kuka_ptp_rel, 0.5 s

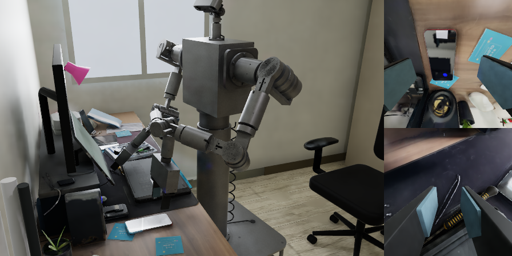R joints 117 -100 17 65 -16 -98 -71, 413 -243 40, 50 -44 -75, -66 -75 0, 30. L joints -127 -77 153 -92 150 -93 -56, 407 237 105, 16 -1 -99, 9 100 0, 81. Torso joints 55. Base. Camera 857 1204 766, -48 -80 -34, -86 52 0

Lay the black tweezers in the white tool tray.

R: PTP_REL {A1 1.04, A2 0.81, A3 -0.01, A4 -5.45, A5 1.25, A6 5.65, A7 1.20}
R: GRIP(29.1)
L: GRIP(81.6)
